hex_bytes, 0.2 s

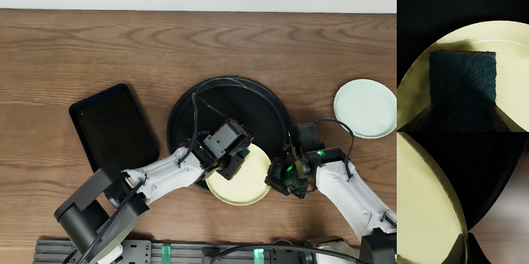R 182 871 150, -33 94 -2, 86 30 -41, 3. L 81 871 219, 40 89 21, 73 -18 -66, 40. Camera 915, -1 95 32, 100 1 0

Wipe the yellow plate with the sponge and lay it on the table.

7EC7F780E8047F27D4FFF83681081E75B80093FFFF
